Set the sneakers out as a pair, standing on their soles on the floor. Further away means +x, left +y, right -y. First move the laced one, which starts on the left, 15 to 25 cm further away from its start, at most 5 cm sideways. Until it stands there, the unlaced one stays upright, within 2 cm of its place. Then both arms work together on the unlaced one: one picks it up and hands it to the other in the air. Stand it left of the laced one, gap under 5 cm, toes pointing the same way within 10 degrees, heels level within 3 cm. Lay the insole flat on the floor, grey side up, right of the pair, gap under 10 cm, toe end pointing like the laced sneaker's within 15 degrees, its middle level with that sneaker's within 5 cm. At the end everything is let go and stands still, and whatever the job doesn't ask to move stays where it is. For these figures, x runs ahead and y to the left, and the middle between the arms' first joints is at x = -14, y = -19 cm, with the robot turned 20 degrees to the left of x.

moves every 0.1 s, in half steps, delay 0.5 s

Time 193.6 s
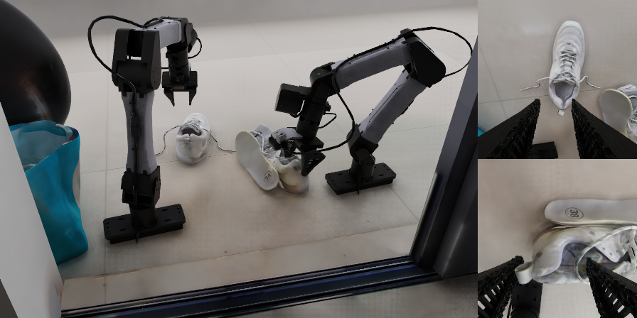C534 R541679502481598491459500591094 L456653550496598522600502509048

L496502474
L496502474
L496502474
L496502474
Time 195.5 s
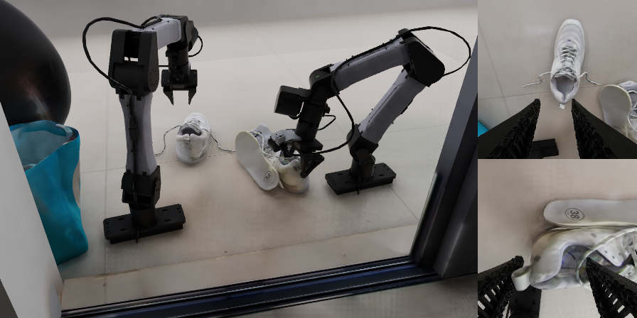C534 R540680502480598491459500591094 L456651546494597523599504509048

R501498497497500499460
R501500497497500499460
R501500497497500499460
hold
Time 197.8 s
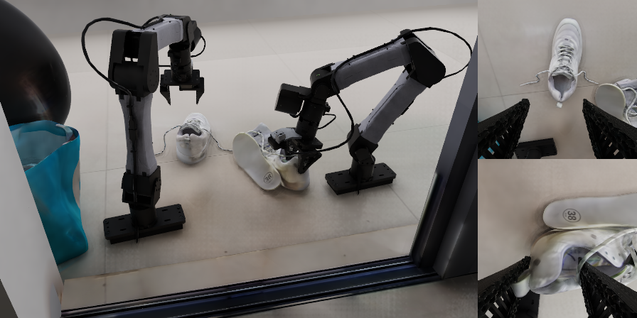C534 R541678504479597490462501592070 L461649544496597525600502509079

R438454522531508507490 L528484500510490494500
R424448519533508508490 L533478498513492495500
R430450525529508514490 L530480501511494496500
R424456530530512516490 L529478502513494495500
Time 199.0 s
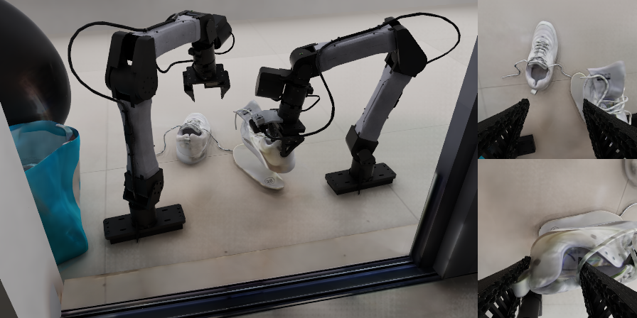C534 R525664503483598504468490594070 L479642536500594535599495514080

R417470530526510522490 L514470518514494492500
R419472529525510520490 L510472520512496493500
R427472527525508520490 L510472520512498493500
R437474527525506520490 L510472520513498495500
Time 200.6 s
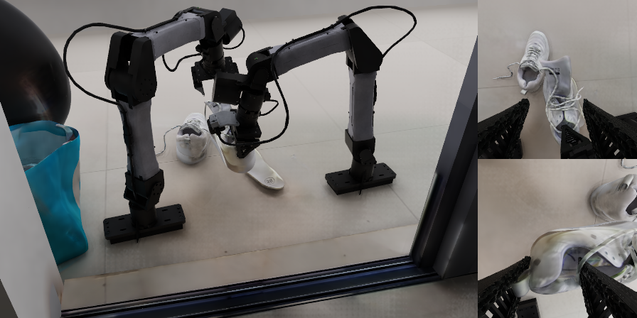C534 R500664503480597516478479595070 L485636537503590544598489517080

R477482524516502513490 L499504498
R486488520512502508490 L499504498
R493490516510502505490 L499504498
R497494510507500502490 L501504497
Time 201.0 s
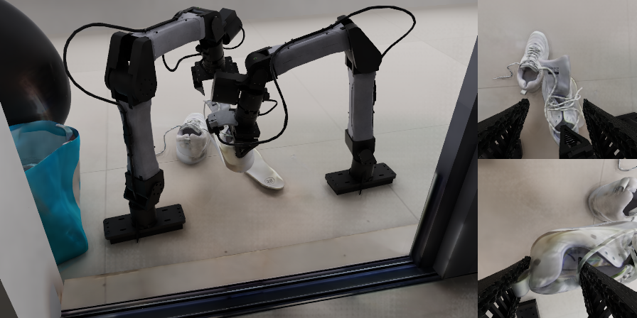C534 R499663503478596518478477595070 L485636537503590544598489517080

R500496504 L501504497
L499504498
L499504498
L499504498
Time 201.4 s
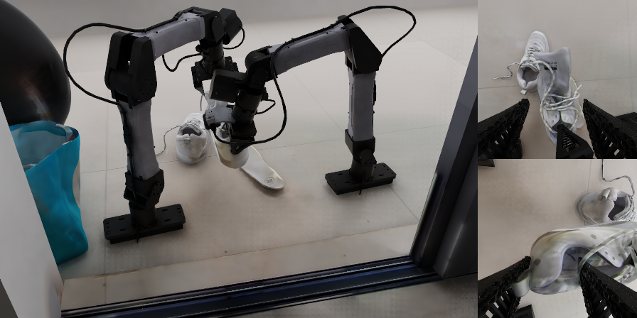C534 R496661506474594524481471594070 L485636537503590544598489516080

L501504497
L500524511499498498500
L500542522500496496500
L503550529500496494500
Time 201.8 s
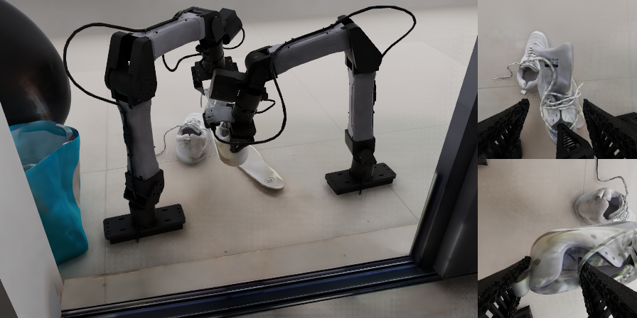C534 R496661506474593526481469593070 L485636537503590544598489516080

L505530528503496492500
L508522531504498494500
L508526527
L505532524
L504536522
L505530519
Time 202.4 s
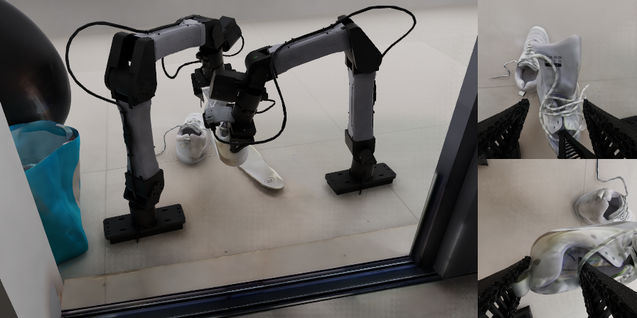C534 R496661506474593526481469593070 L484643538503590543598488518080

L505530519
L503534518
L503540518
L503544518494500502500
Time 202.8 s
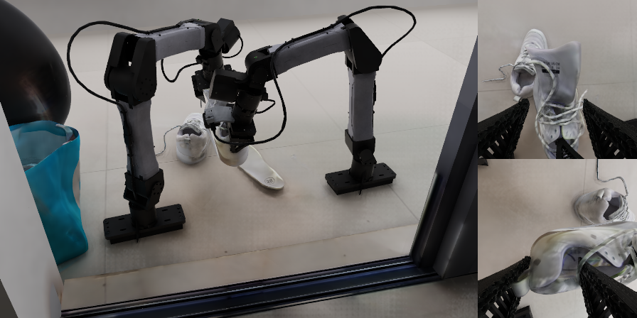C534 R496661506474593526481469593070 L485644541504589545597486518080

L504538516
L503532514
L503526512
L502524510
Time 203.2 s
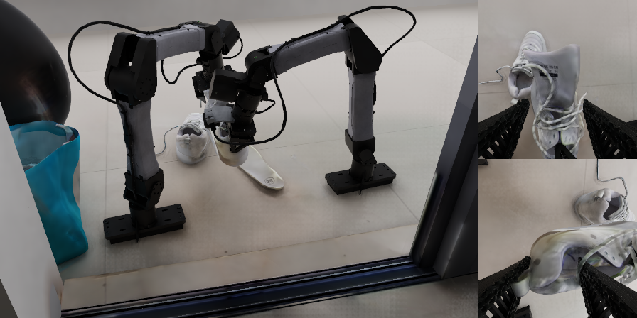C534 R496661506474593526481469593070 L485646542505589546597485518080

L500526511494500502500
L499526509494500502500
L500522506
L501514504
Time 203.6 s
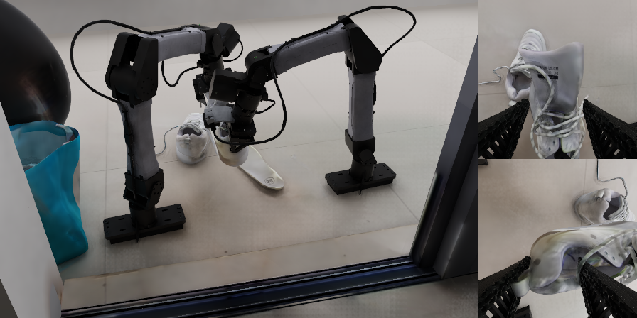C534 R496661506474593526481469593070 L485647543505588546597485518080

L503504501
hold
hold
hold
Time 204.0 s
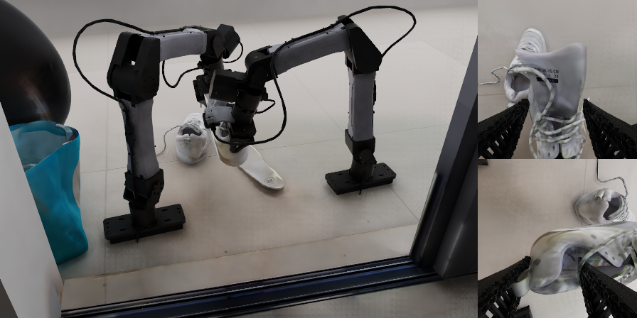C534 R496661506474593526481469593070 L485650544504589545597486519080

L500500500500500500460
L500500500498500501460
L500500500500500500460
L500500500500500500460
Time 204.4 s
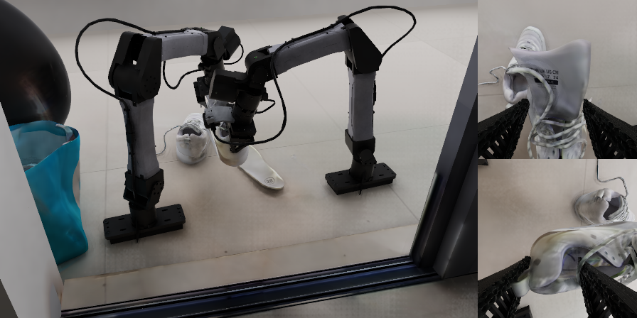C534 R496661506474593526481469593070 L486650544505590544597486519080

L500500500500500500460
L500500500500500500460
hold
hold
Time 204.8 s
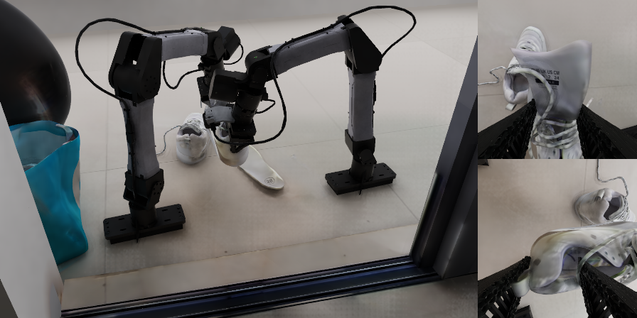C534 R496661506474593525481469593070 L485650544504590544597486518055

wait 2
R501498502500500500525
R500498500500500500525
R500500500500500500521
R506506500 L498494501
R509510501 L498490501
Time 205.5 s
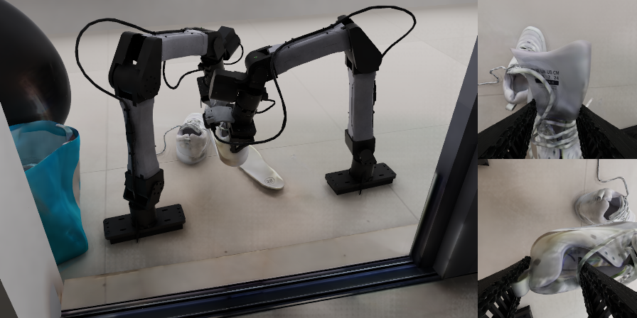C534 R496661506474593525481469593070 L485650544504590544597486518054

R509510501 L498490501
R519482495 L498490501
R530456488 L498490501
R540430482 L498492501
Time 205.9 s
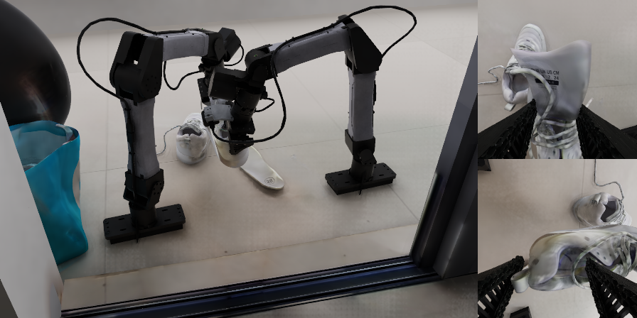C534 R495660506472593526481468593093 L486652544504590543597487518054

R547438488496518500500 L498492501
R553462499493534498500 L498492501
R559496509491544495500 L474486515497504499490
R556512512491544493500 L448480527492508501490
R553518514491544493500 L429474538487512501490
R557524514491542493500 L430472540485518500490
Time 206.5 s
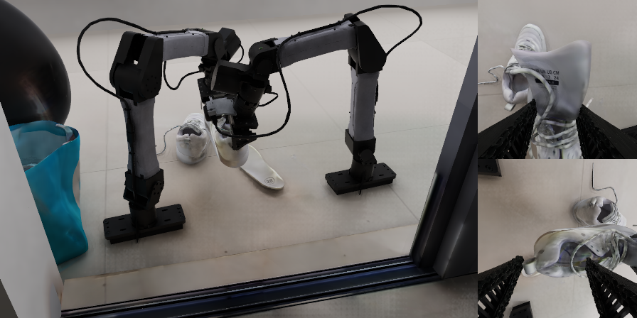C534 R496651503468592524481469593093 L486652544504590543597487518054

R558528516491542493500 L438484535480524499490
R560530517491542493500 L442500527476526499490
R553532516491542495500 L442508521476526499490
R547536516491544495500 L441508519480524497490
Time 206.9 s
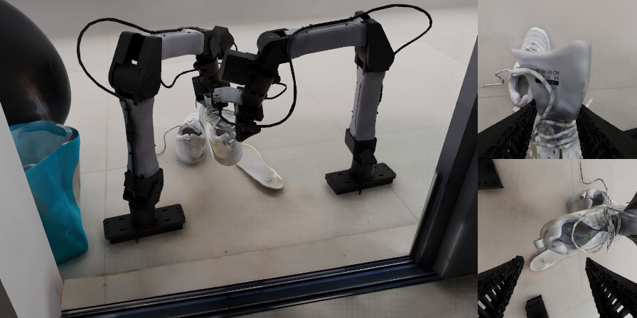C534 R501648504469592525498473596093 L477649548503591542597488520054

R543540517491544495500 L439506520483524496490
R537544518490544495500 L440506521485522495490
R531544518490544497500 L438508522487522494490
R523542515489544500500 L440510521487522494490
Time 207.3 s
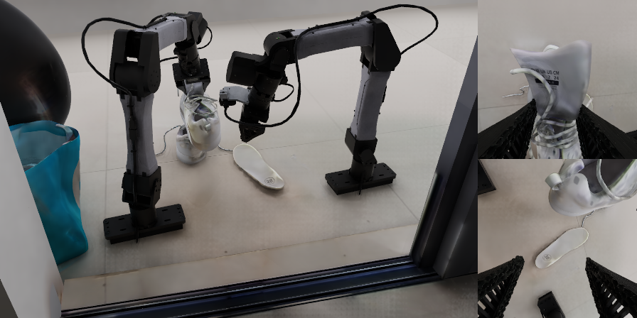C534 R507650505472593526515478596093 L463646556504593537598490515054

R518546512488544503500 L442522523487520494490
R516550513489544504500 L446530526486520492490
R516552513489544504500 L448538527486520492490
R514552509487542505500 L457554528484518491490
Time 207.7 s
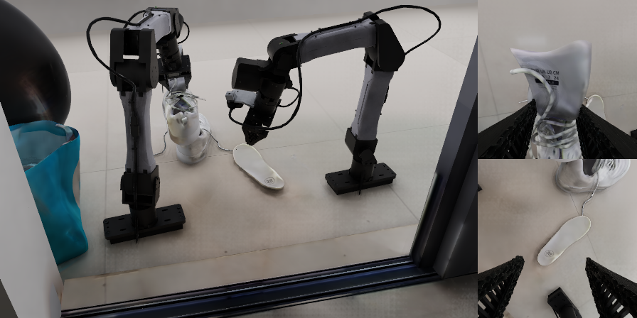C534 R512654507478594527531481593093 L449645562505594534599491510054

R514550509487542505500 L468566528484516491490
R514552508485542506500 L476574527481514490490
R514552508485542506500 L486582525481514490490
R516552507485542506500 L490586523483512489490
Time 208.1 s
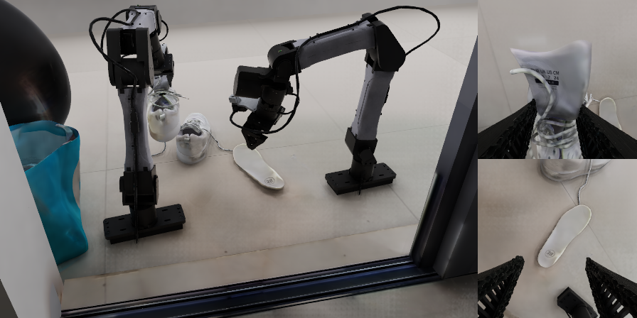C534 R514660508481594528548484587093 L436648567506595531600492506054

R515550505484540504500 L493584520484510491490
R512540504488532503500 L500560515487508490490
R511540502488532503500 L507552517492506490490
R514542503487532501500 L511546513493504492490
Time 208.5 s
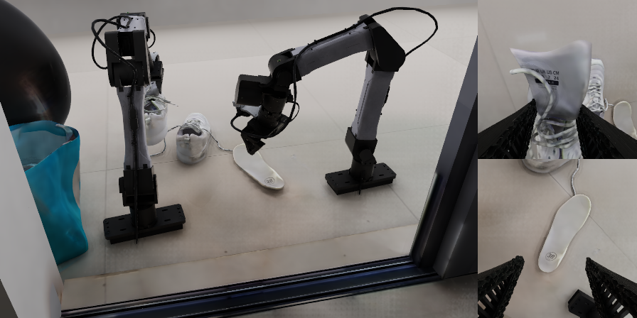C534 R515666510482595527562489578093 L429658573507597525600492502054

R519546503487532499500 L514546509493502492490
R519544503489528498500 L516550507492502490490
R516540502490524497500 L517548504490502491490
R515534500491518495500 L517538500490502491490
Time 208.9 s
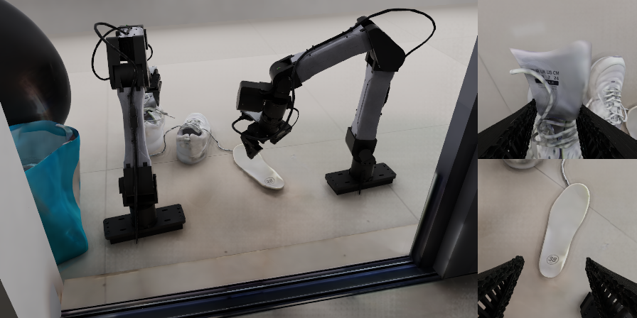C534 R516671511482595526573495568093 L426669575509598517600491499054

R515528500493514494500 L518538497490502491490
R514526499493510492500 L518536497491502493490
R517526500494508491500 L519536499491502493490
R519526499494508490500 L520542496490502491490
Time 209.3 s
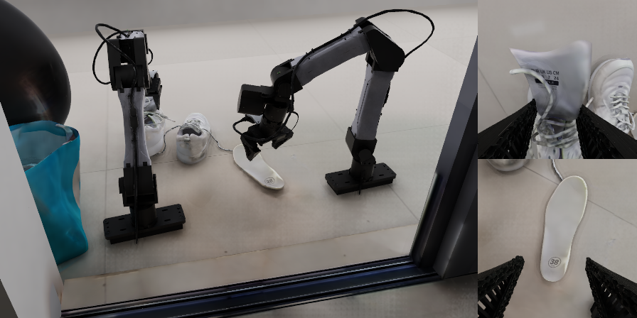C534 R517674512482595525580499560093 L426673576509598517600491499054

R519526499494508490500 L519546495488502492490
R517524500494506491500 L519540493488502492490
R514520499497504493500 L518536491488502492490
R510512498498502494500 L518530491488502492490
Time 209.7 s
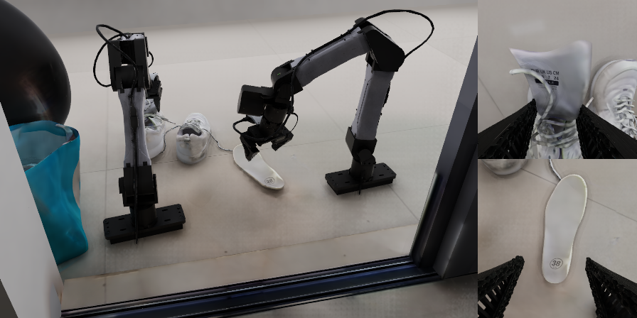C534 R516674512481595525582501558093 L426675577509598517600491499054

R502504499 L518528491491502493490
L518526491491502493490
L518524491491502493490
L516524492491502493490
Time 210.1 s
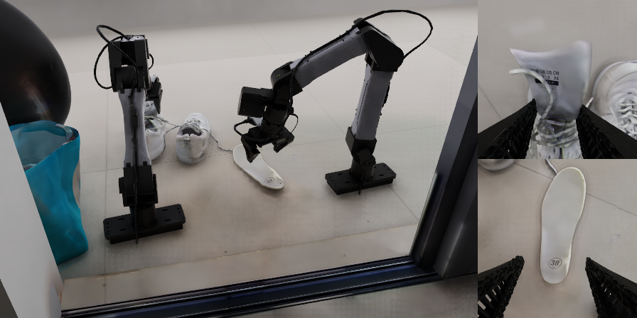C534 R518677512485596523584500555093 L426677577509598516600491499054

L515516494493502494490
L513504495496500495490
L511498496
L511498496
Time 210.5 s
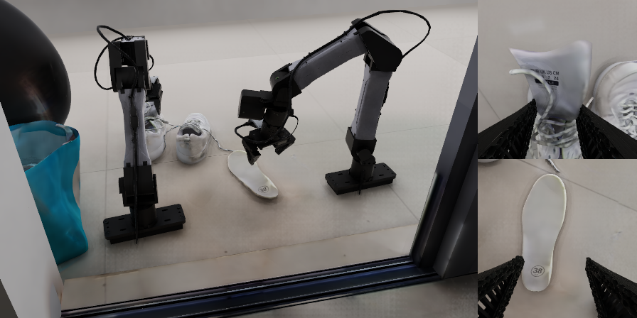C534 R519678512486596523584499554093 L426679577509598515600491499054

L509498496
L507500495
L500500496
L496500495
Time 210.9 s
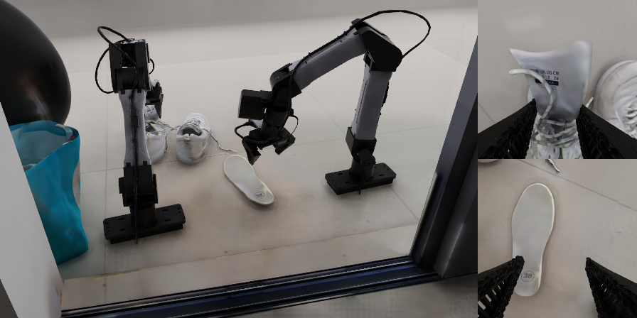C534 R519678512486596523584499554093 L426681577510599513599490499054

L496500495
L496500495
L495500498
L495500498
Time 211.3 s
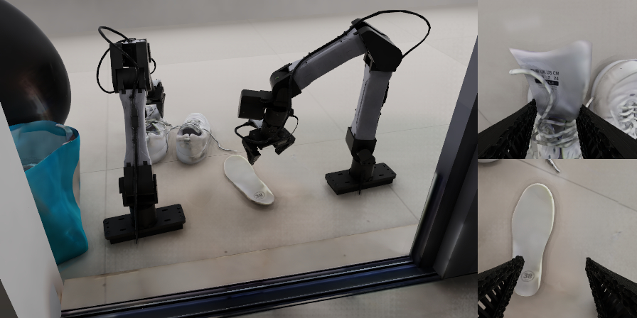C534 R519678512486596523584499554093 L428681577512598513599488498054

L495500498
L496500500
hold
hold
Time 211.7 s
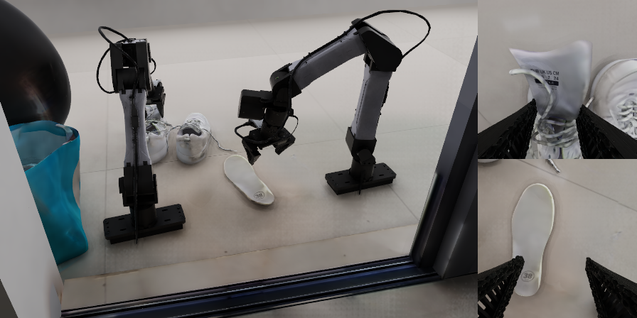C534 R519678512486596523584499554093 L428681577513598512599488499054

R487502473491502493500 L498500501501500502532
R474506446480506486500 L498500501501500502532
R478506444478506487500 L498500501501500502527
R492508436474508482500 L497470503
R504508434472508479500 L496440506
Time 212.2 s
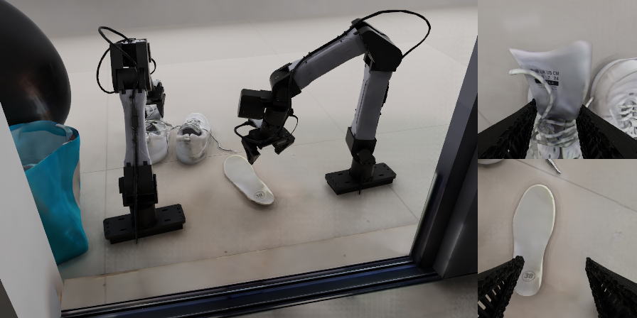C534 R518678512486596523584500554093 L428681577513599512599487499054

R500510429472508477500 L496420506
R506526438477508479500 L501420487504500500500
R516542448479508480500 L507434463502500499500
R521546462485506482500 L511446451502500499500
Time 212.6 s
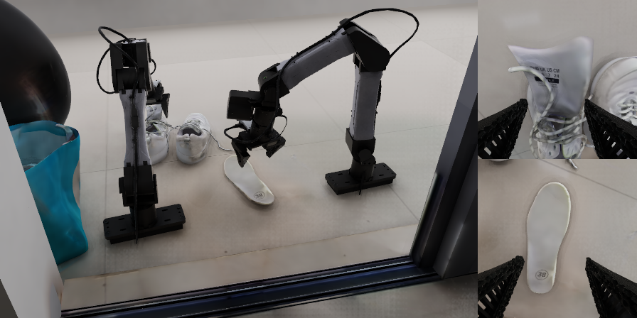C534 R511678506488598515585502553093 L428680576513599510599487500084

R520544473489504487500 L513420445514500499500
R515540479493502492500 L515400445528498500500
R512540482494502496500 L515400451534498500500
R516542485496502495500 L514408469539498500500
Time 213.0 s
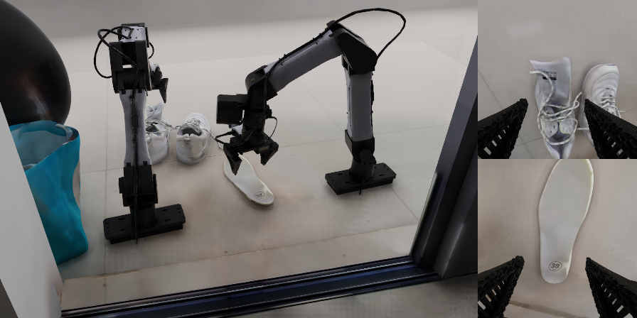C534 R508680499495600505586502550093 L428669577512598514599488499084

R518538486496502495500 L511426485539498500500
R518532486496500495500 L510446492532498500500
R516526487496500495500 L509456496528500500500
R518524486498500494500 L507458502526500501500
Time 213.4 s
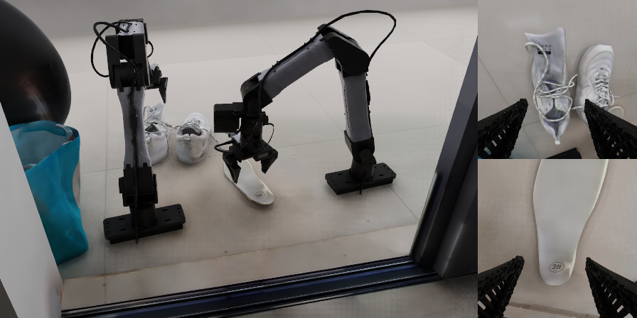C534 R508685497498600502587501549093 L430659565512598515599487500084

R519524488497500493500 L505462502526500501500
R521524488497500493500 L504462500523500499500
R522522489497500493500 L504466505522500500500
R522526489498500494500 L504472509520500501500
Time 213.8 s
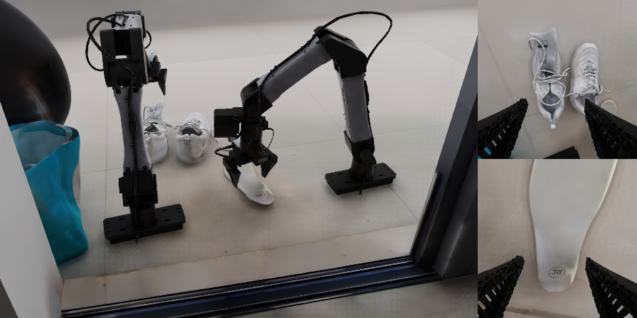C534 R508688497498600501587501549093 L432651560512596525599487500084

R522530489498500494500 L503478512518502502500
R523534489497500493500 L503482512515502500500
R522532489497502493500 L501480513517502500500
R522526489498502494500 L501480513517502500500
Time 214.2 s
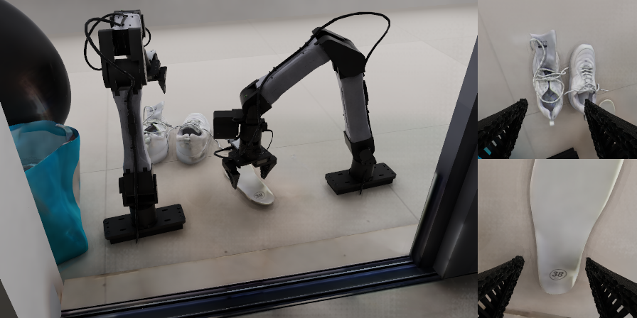C534 R507689497498600501587501549093 L432648558512595529599487500084

R522520489498500494500 L503480512515502500500
R522518489498500494500 L500482511511502502500
R519516488498500494500 L499490509507500502500
R522516489497500493500 L500500504
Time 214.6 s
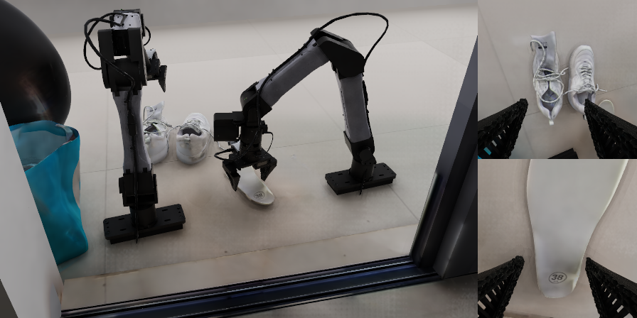C534 R508691497498600501587501549093 L432648558512594530599487500084

R518514491498500494500 L501504502
R512508493 L500504500
R507504497
hold
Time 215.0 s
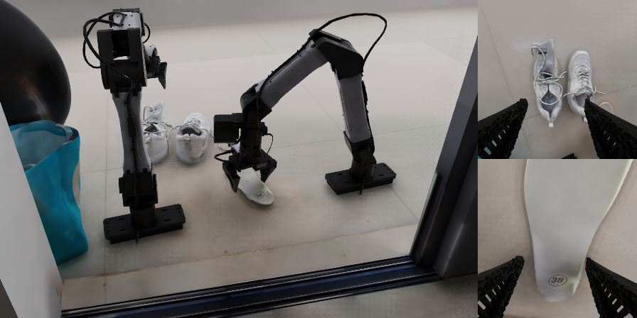C534 R508692496498600501587501549093 L432645560512592536599487499084

hold
hold
hold
hold
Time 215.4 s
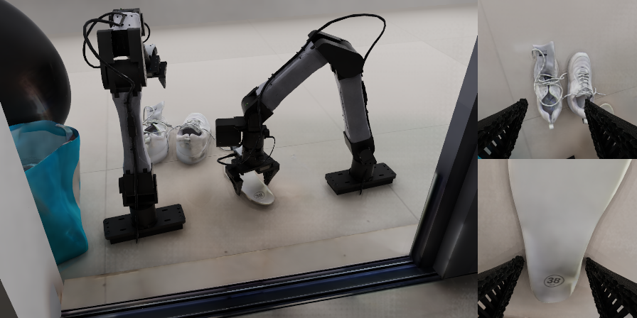C534 R510693495500600501587499549093 L432645560512592537599487499084

hold
R501502497499500498495
R502500499499500498495
R502500499500500500492
R500500500500500500492
R500500500500500500492
R500500500500500500492
R500502500500500500492
R500502500500500500492
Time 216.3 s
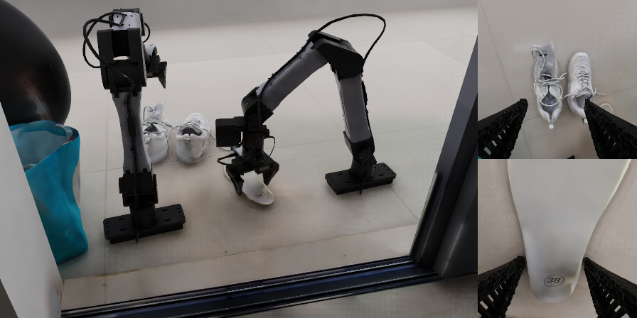C534 R510693495501600501587499549087 L432645560512592537599487499084

R500500500500500500492
R500500500500500500492
R500502500500500500492
R500500500500500500495
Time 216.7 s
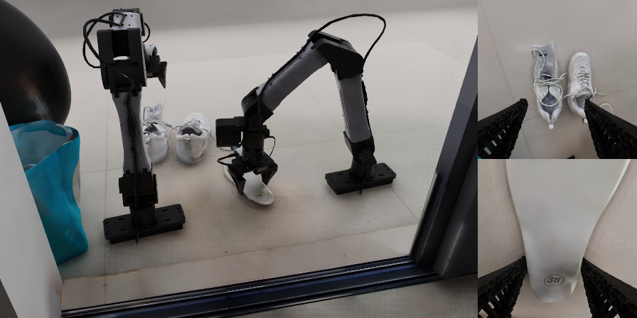C534 R510693495501600500588499548075 L432645560512592537599487499084

R498500501500500500495
R500500500500498500506
hold
hold
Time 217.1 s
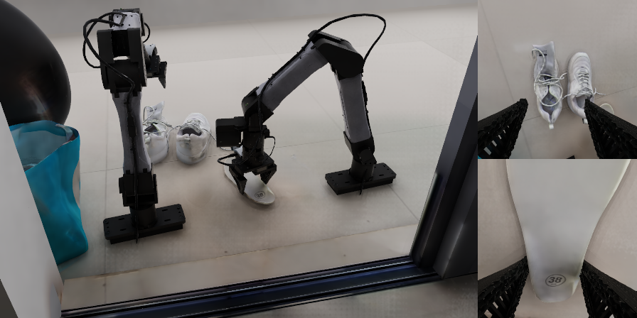C534 R510693495501600500588499548071 L432645560512592537599487499084

hold
R498466518
R498432533
R498432561500508500500
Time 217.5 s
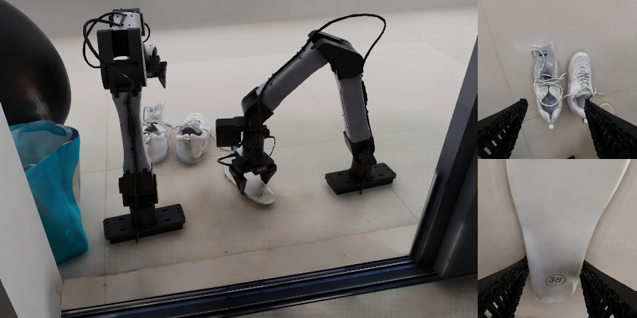C534 R510693495501600500588499548071 L432645560512592537599487499084

R494436584501516502500
R497448585501518502500
R499458586501516502500
R497460585501512504500
R493462591501512504500
R492464595501512504500
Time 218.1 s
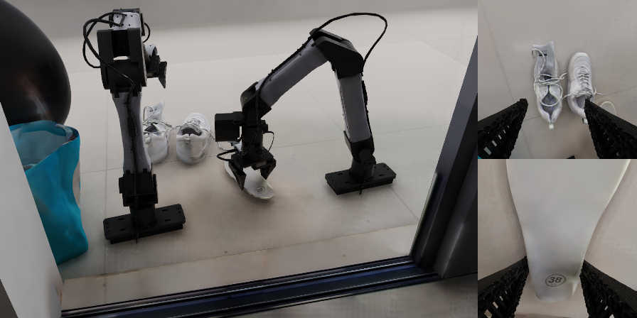C534 R510690502502600500590499544071 L432645560512592537599487499084

R492466595501512502500
R496474594502512499500
R502482592500512496500
R503484591500512496500
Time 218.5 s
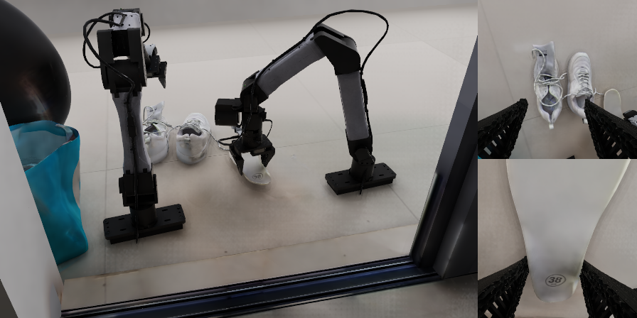C534 R510689515502600499594499533071 L432645560512592537599487499084

R502482594500512496500
R503486589500512496500
R503488580500510496500
R507492566500508496500
